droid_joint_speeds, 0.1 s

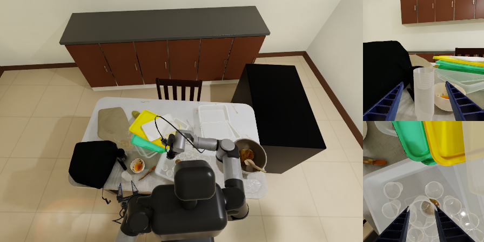R joints -85 -27 64 -90 -76 81 -57, 361 65 123, 9 25 -96, 74 -67 -10, 41. L joints 44 32 -19 -96 39 -70 103, 193 374 128, 95 17 26, 18 -98 0, 70. Camera -88 31 1330, 52 -4 -85, -7 -100 0

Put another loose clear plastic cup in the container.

[-0.42, 0.39, 0.28, 0.42, -0.06, -0.09, -0.47, 0.62, 0.00, 0.00, 0.00, 0.00, 0.00, 0.00, 0.00, 0.32]
